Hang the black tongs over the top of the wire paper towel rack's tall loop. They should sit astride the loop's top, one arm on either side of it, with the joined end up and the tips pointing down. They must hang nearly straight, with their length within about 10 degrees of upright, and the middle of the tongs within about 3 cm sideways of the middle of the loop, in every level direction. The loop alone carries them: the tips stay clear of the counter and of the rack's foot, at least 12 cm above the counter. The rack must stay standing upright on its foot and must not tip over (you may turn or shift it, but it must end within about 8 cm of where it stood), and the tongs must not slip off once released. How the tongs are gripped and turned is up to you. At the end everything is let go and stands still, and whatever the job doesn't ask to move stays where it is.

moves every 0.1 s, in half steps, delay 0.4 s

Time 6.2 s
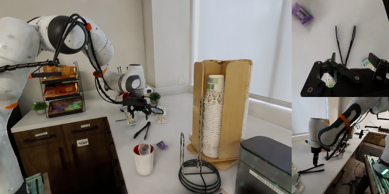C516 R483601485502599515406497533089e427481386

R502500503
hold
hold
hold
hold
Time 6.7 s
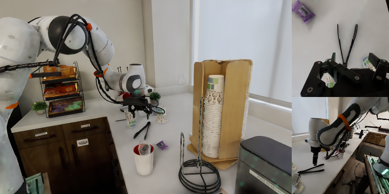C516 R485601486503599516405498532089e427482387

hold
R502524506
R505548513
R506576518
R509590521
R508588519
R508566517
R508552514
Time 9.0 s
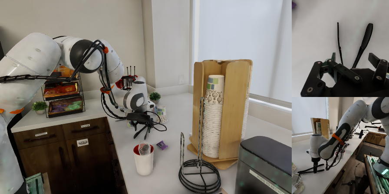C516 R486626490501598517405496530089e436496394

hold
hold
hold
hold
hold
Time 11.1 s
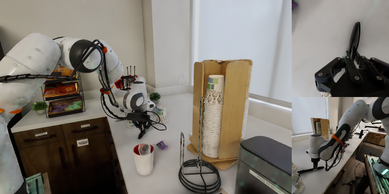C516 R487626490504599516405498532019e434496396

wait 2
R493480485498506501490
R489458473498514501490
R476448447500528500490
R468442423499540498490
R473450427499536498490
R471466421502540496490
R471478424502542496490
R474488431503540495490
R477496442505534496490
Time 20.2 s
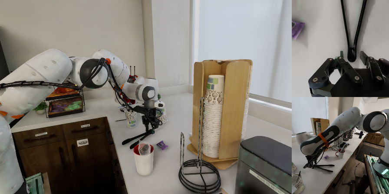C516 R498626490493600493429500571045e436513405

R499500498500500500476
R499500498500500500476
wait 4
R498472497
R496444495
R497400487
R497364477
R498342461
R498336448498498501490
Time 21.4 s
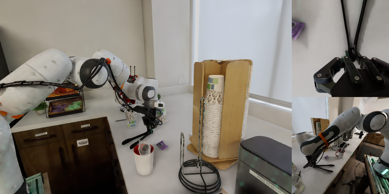C516 R498626490493600493429500571024e436512404

R499342437501494502490
R497350428501490502490
R500358419504484499490
R501362413508480497490
R503368406511476494490
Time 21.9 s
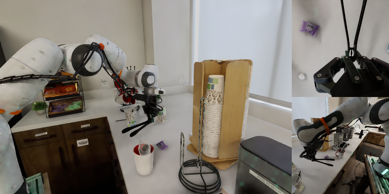C516 R500603487496600494430501571024e433499399

R505370402512474493490
R508374400517474492490
R511378400520476490490
R512384399524476489490
R514388398526476487490
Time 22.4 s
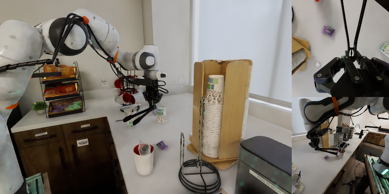C516 R504577474500600497424502565024e427482387

R517394395529476488490
R520396396529476488490
R524400392530476487490
R530402390533476484490
R535404389535476483490
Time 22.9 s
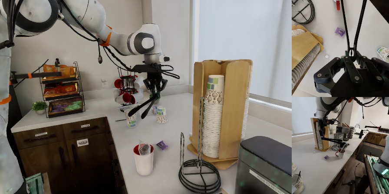C516 R509555455506600507416501554024e417468371

R536406388536476482490
R535418399535480483490
R533428413533482484490
R532436424532482485490
R525454455524486489490
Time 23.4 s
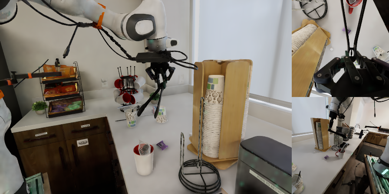C516 R515538433511596525410499543024e404461357

R527456453524486489490
R527454451527484489490
R532448440531482488490
R526454449524486491490
R527454443527486492490
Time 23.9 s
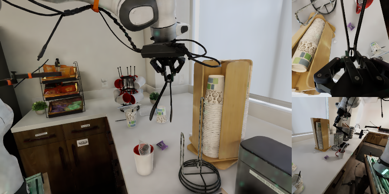C516 R520527416515589542406499535024e397459350

R528450445530484489490
R534448443534482488490
R543446431539482488490
R549444426541480488490
R550452441536482487490
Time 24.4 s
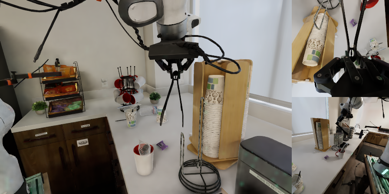C516 R524523405516582555405499530024e397458347

R559460439539482488490
R564464439543480487490
R558470457533484487490
R564476452536484487490
R564478452540482486490
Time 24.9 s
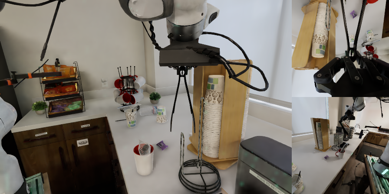C516 R527517392515569571403497523024e399459344

R555476467531484488490
R559486459533486487490
R557488463533486487490
R552486469531486488490
R552492469531488488490
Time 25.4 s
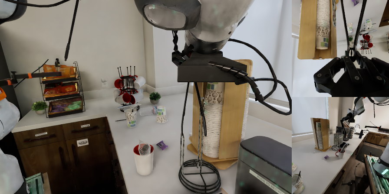C516 R533514381510547588401496514024e411462343

R547494473529488488490
R544494478526488487490
R539494482523490490490
R536492484520490490490
R534492488519490488490
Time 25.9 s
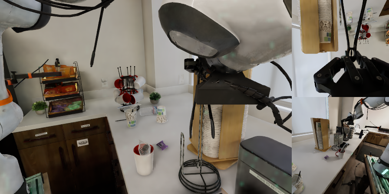C516 R538515375507529595400495508024e423467342

R534492488519490488490
R533494490520492490490
R528492491514492489490
R523492494510494490490
R520488497507494489490
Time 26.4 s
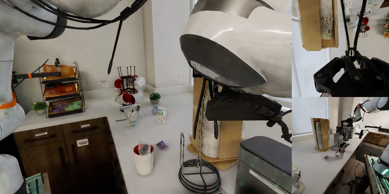C516 R541516372503517599400495504024e432472340

R519482498504496489490
R517482499504496489490
R517482499504496489490
R516488498504496492490
R512494499502498493490
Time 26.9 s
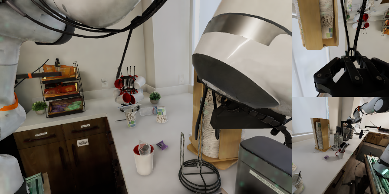C516 R543518370502511599400495502024e436475339

R509500498
hold
hold
R498496501
R496496501
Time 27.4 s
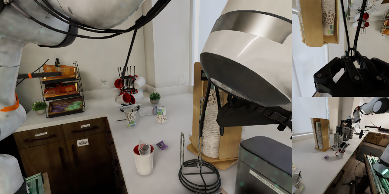C516 R545516370501509600400499501024e438477339

R496498501
R496498501
R496498501
R496498501
R496498501
R496498501
R496498501
R496498501
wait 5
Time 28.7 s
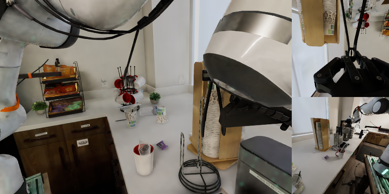C516 R546515370501509600400501501024e438477339

hold
hold
hold
R503502526
R502504552500500503490
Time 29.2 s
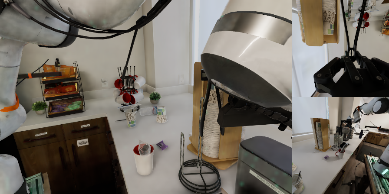C516 R545515370501509600400500501024e438477339

R503508572
R504510576498502504490
R503508569498504507490
R504506553499504506490
R504502535499504506490
R506504523500504503490
R509506518500506503490
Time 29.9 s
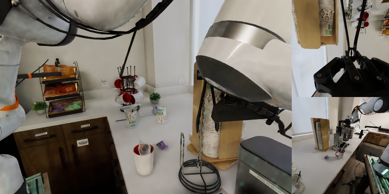C516 R545516380499509600400499499024e437476341

R509508518500506503490
R509508518
R508508519
R509506518
R510504515
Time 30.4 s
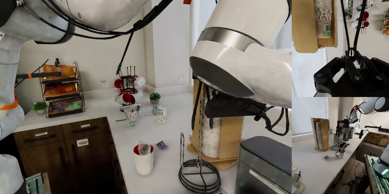C516 R544518387498509600400497499024e436475344

R510502510
R511500504
R511498501
R511498501
R508498501
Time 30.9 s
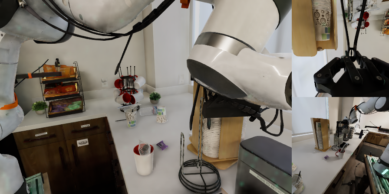C516 R544519390498510600400496499024e435474345

R506498501
hold
hold
hold
hold
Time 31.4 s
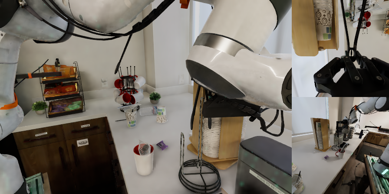C516 R545519390500509600400496501024e435474345

R498524501
R496542501
R496544501
R497550502
R500548500
R503546500
R503540500
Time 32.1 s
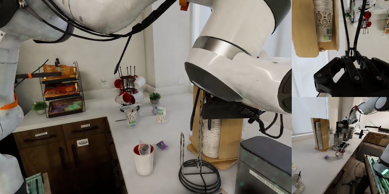C516 R545521390501509600400496502024e435474345

R504536502
R506532501
R506530501
R506528501
R506528501
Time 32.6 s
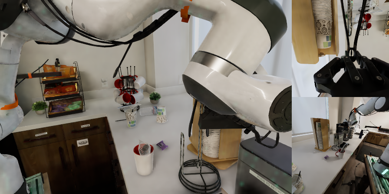C516 R544528391502509600400495502024e436475345

R504528502
R504522502
R503518500
R503514500
R503512500
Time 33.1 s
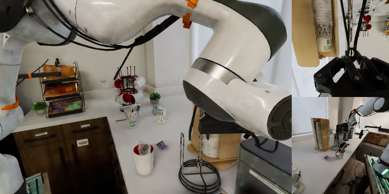C516 R544531391502509600400495502024e437476345

R503510500
R503510500
R503510500
R504508499
R503504498
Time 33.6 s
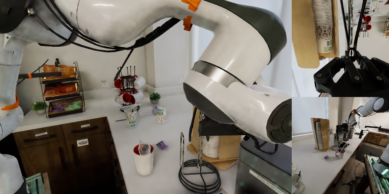C516 R544533391502509600400495502024e438476345

R503500498
R502498496
R502498496
hold
hold
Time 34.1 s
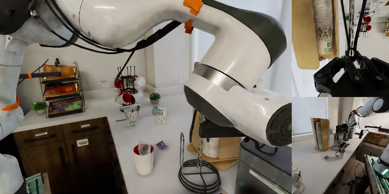C516 R544534391501509600400496502024e438477345

R496498498
R494498499
R494498499
R496498501
hold
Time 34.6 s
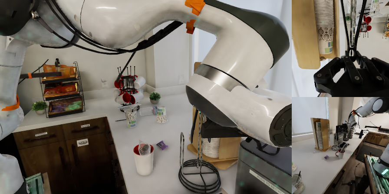C516 R545534391501509600400497502024e439477345

hold
hold
hold
R500500500499500498538
R500500500499500498538
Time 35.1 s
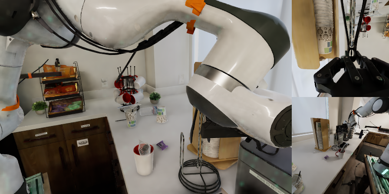C516 R544534391501509600400497501024e439477345

R500500500499500498537
R499500498500500500529
R499500498500500500519
R499500498500500500510
R499500498
hold
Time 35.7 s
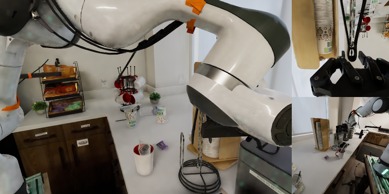C516 R544534391500509600400497501047e439477345

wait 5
R498498478500500500527
R498496456500500500527
R499494434500502500524
R502494428500502500514
R504494434499500498505
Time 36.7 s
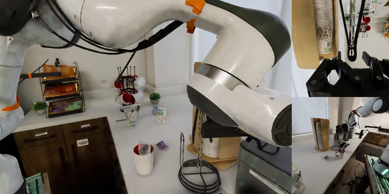C516 R544534390500509600400497501063e439477345

R505498448
R506500462
R508504471
R507506477
R507506479
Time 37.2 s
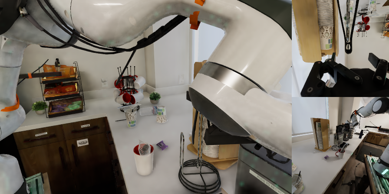C516 R543532379501509600400497502088e439477341

R507506479
R507504479
R507504479
R508504484
R507504489
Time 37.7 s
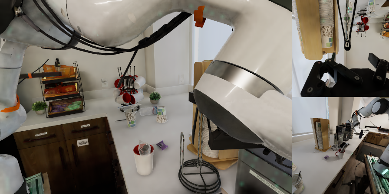C516 R543531374501509600400498501088e440478339

R506504495
R506504498
R506506498
R506506498
R506506498
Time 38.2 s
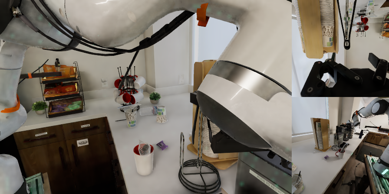C516 R543531371501509600400498501088e440479338

R504504499
hold
hold
R501498504
R501498504
hold
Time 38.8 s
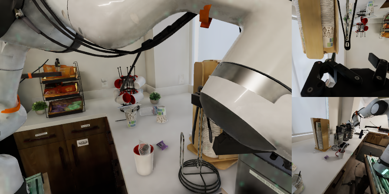C516 R544532370500510600400498501088e441480338

hold
hold
hold
hold
hold
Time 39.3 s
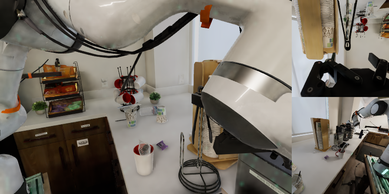C516 R544532371500510599400498500088e442480338

hold
hold
hold
hold
hold
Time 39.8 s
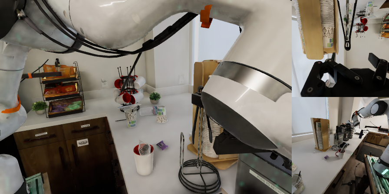C516 R544532371500510599400497500088e442480338

hold
hold
hold
hold
hold
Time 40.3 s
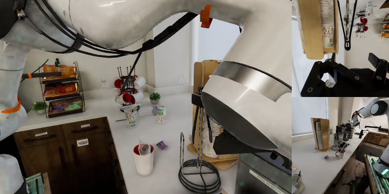C516 R544532371500510599400497500088e442480338

hold
hold
hold
hold
hold
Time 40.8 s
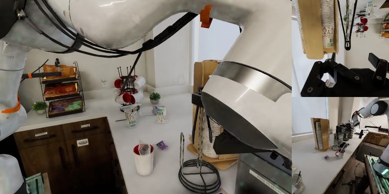C516 R544532371500510600400498500088e442480338

done
